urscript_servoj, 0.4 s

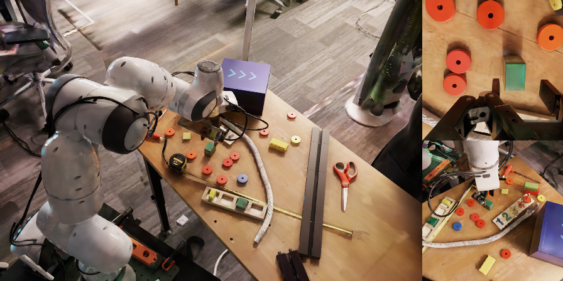R joints 5 11 -1 -129 1 141 -4, 543 31 72, 0 0 -100, -10 100 0, 46. Camera -150 -483 1135, 51 37 -78, 59 -81 0
servoj([0.0789, 0.1855, -0.0227, -2.2473, 0.0196, 2.4545, -0.0642])
rq_move(113)

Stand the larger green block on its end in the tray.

servoj([0.0926, 0.1937, -0.0361, -2.2334, 0.0107, 2.4376, -0.0542])
rq_move(114)
